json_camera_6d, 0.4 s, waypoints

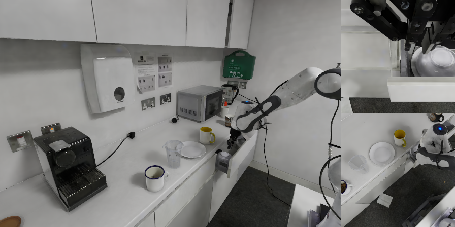R 403 231 1124, -13 87 47, 65 -28 70, 18. Camera 601, 0 -94 -35
{"arm": {"position": [0.403, 0.231, 1.124], "rotation": [-0.745, -0.398, 0.535, 0.655, -0.284, 0.701], "gripper": 0.018}}

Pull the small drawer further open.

{"arm": {"position": [0.439, 0.223, 1.172], "rotation": [-0.747, -0.362, 0.558, 0.656, -0.262, 0.708], "gripper": 0.018}}
